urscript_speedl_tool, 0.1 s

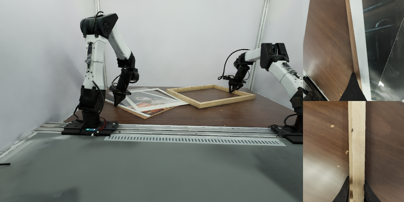R 570 289 1102, -15 95 29, 91 1 42, 26. L -194 289 824, -37 93 -7, 75 34 57, 0. Camera 303, 0 31 95, 100 0 0

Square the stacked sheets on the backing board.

speedl(in_tool([0.000, 0.000, 0.000, 0.00, 0.00, 0.00]), a=5) # right
rq_move(222) # right
speedl(in_tool([0.004, 0.017, -0.003, -0.02, 0.03, 0.10]), a=5) # left
rq_move(255) # left
